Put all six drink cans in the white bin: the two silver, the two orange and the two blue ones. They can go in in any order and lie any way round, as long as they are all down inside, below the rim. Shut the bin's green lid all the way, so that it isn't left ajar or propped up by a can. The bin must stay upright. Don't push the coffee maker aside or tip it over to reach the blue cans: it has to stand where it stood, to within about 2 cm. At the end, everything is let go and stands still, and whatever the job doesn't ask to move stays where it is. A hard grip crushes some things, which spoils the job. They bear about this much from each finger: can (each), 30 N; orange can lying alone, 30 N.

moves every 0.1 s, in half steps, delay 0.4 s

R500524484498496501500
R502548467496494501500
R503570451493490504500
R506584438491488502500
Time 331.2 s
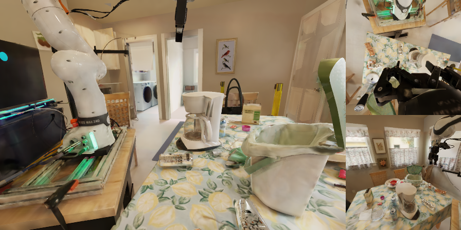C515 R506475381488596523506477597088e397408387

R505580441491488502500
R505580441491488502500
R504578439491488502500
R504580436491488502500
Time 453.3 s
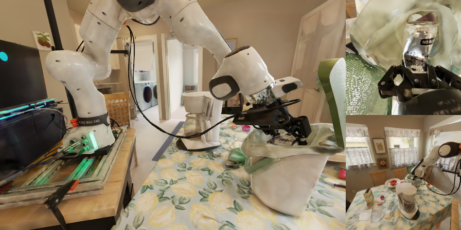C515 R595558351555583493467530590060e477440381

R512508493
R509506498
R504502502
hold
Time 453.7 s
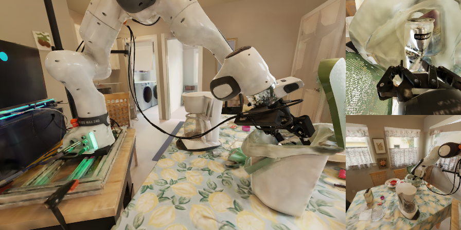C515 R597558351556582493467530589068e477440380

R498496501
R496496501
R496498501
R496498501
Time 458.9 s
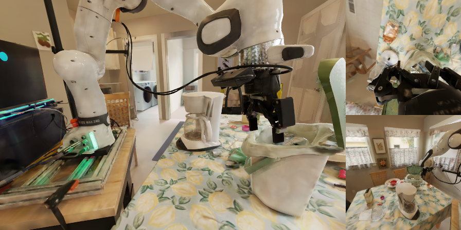C515 R557543331515599495493506600085e460422389

R447540474511516507500
R450552471508520506500
R448564465508526506500
R459556472507524505500
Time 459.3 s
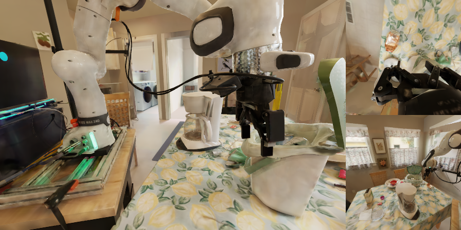C515 R548546324510599500501500600085e459422386

R460560471505526506500
R463560468502528506500
R461566462502532506500
R472556469500526503500
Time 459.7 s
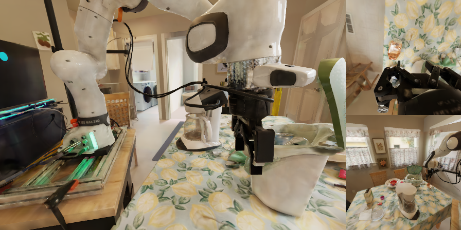C515 R540553318505600502511497599085e462424383

R473562465498526501500
R478564464498526501500e529534479
R479564465497526500500
R483560467497524500500
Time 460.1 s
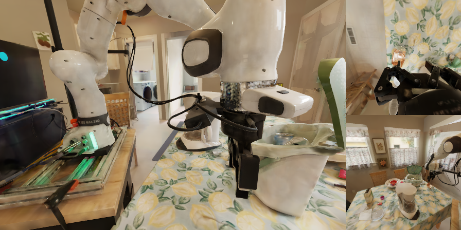C515 R533561313500600503524497597085e466428381

R492556478497518497500
R501548486498514494500
R506542492498510494500
R506536495498508494500
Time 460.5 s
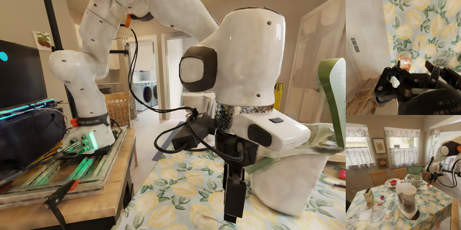C515 R527570308497600503535499594085e470432379

R506530495498508494500
R506526495498508494500
R505526496498508494500
R505526496499506493500
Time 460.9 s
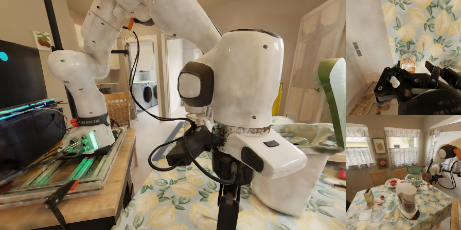C515 R525576305495600502541500591085e473436377

R506524498499506493500
R506518498499504493500
R507512499499504493500
R508508501499504493500
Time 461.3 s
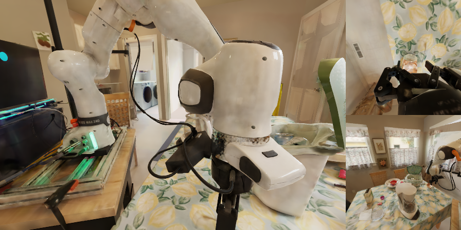C515 R525579304495600502543501590085e475439376

R510506502499504493500
R510504502499502493500
R507504502
hold
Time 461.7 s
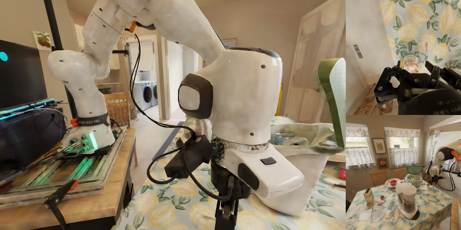C515 R524581304495600502544501590085e475440376

hold
R496500501
R494500502
R494500502
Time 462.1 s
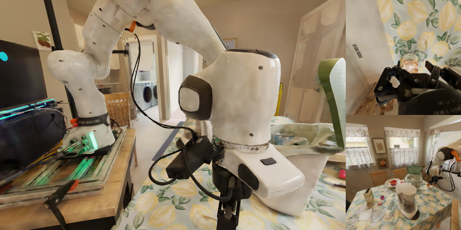C515 R526582304497600501545500589085e475440375

R495500504
R497498503
hold
R500496503
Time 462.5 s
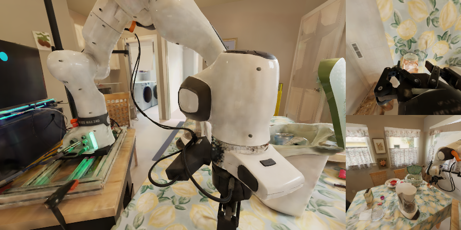C515 R526582304498600501545500589085e475440375

R500496503
R500496503
R500496503
R500496503
R500496503
R500496503
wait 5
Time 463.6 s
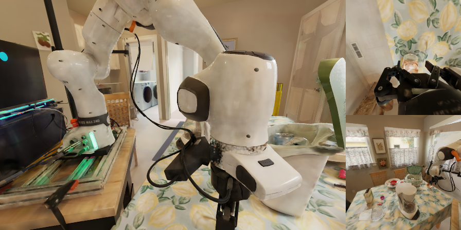C515 R525582304498600501545500589085e475440375

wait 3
R496518495
R493536495500502500500
R492550494
R491562492
R494564489
R495562488
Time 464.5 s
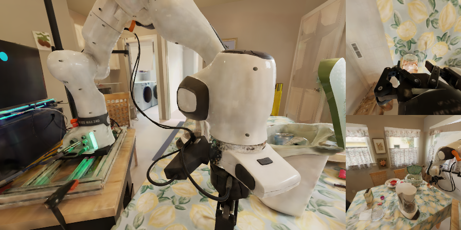C515 R525582305498600502545499589085e475440375

R503548487
R507542486
R511538485
R513532484
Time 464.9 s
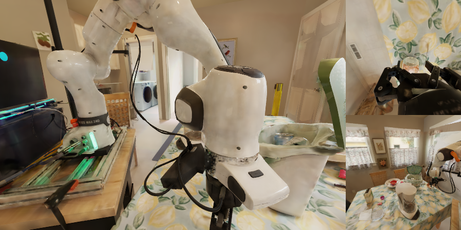C515 R523588306498600502545499589085e477442374

R510532484
R508534485
R507536486
R508534488
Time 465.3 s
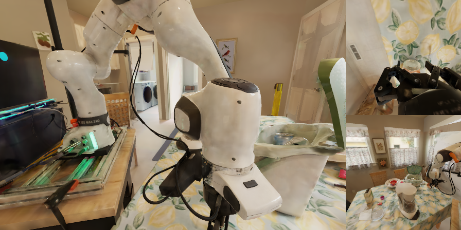C515 R522592306498600502545500589085e478445373

R508530488
R510524487
R511516485
R511510485
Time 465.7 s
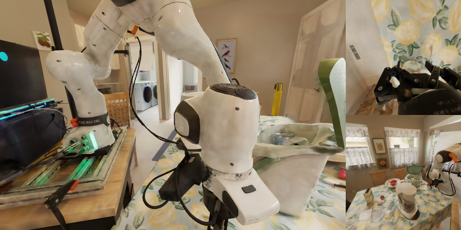C515 R522595306498600502545500589085e479446373

R511510485499502498479
R511512485500502500480
R510512487500502500483
R510512487500502500492
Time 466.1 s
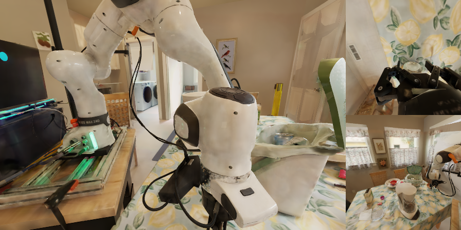C515 R522596306498600502545500589085e479447372

R508512488
R507512489
R505512491
R503510495
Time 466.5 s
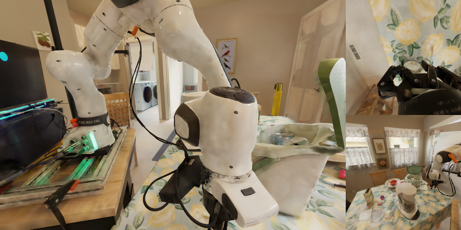C515 R522596306498600501545500589064e479447372

R503504500
R501500504
R501498507
R499496506
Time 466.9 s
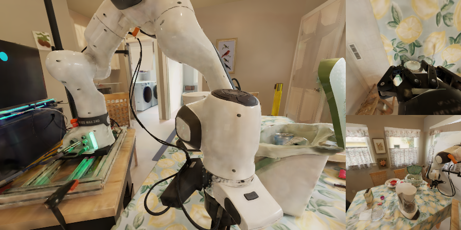C515 R523597304498600501546500589064e480448372

R498496504
R498496504
R500496503
R498496501
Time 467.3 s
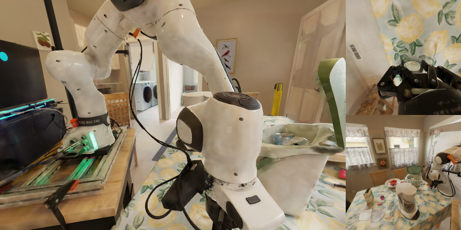C515 R523598304498600501546500589064e480449371

R498496501
R498496501
R498496501
R500496503
R500496503
R498496501
R498498501
hold
R497500503
R497500503
hold
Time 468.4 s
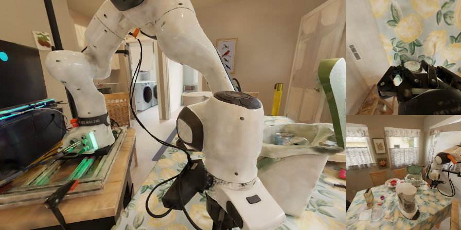C515 R524597304498600501546500589064e480449371

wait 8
R499500498500498500510
R499500498500498500511
R499500498500498500508
hold
hold
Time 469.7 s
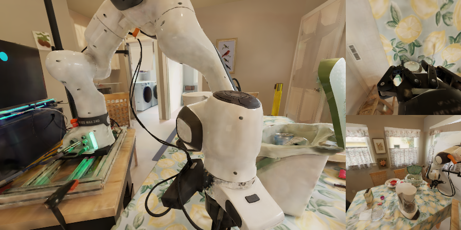C515 R523597305498600502546499589065e480449371

hold
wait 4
R503500495
R508500491
R508500491
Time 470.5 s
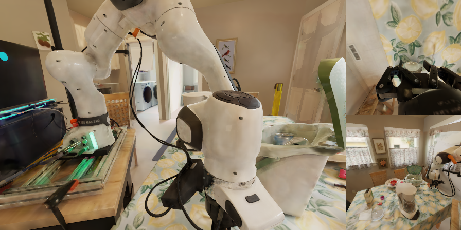C515 R523597305498600502546499589075e480449371

R509500492
R509500492
R511502494
R509502495
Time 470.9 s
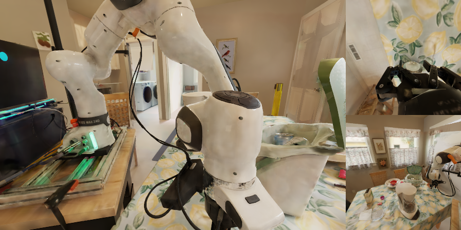C515 R523597304498600502546500589075e480449371

R505504496
R502506499
R499506498
R499506498
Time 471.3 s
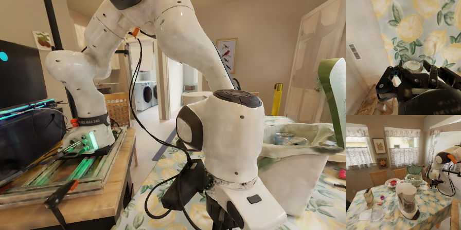C515 R524597304498600501545500589075e480449371

R500506497
R500506497
R500504497
hold
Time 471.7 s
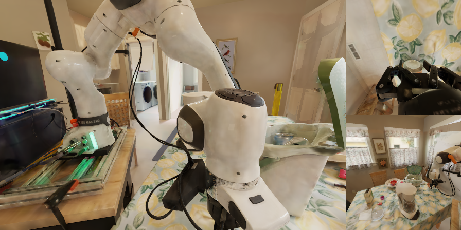C515 R524596303498600502545499589075e480449371

hold
hold
hold
R500498500500502500490
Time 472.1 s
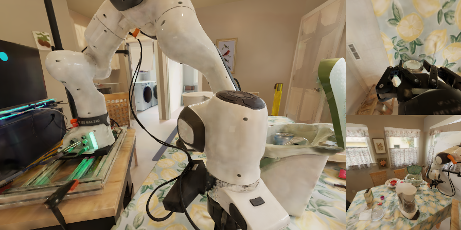C515 R524597303498600502545499589075e480449371

R498498501498502501490
R498498501498502501493
hold
hold
hold
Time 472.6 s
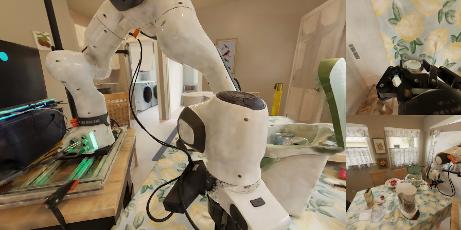C515 R524597303498600502545499589068e480450371

hold
hold
hold
hold
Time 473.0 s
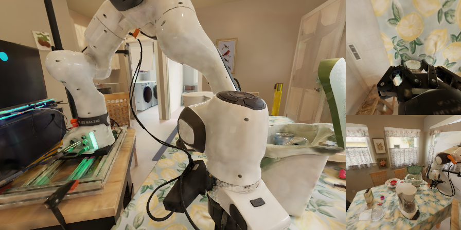C515 R524597303498600502546499589065e480450371

hold
R496502501
R496502501
R496502501
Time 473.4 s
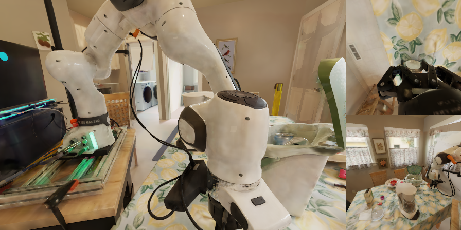C515 R524597303498600501546500589065e480450371

hold
hold
hold
hold
R500470500500498497500
